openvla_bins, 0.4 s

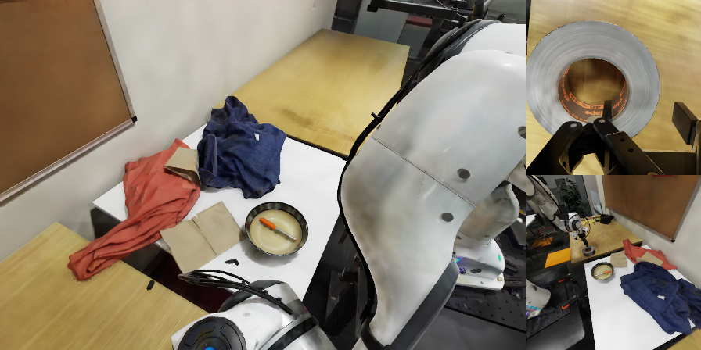R -88 422 473, -11 73 68, -23 65 -73, 61. Camera 719, 8 -72 -69

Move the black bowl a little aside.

144 98 156 118 129 134 179
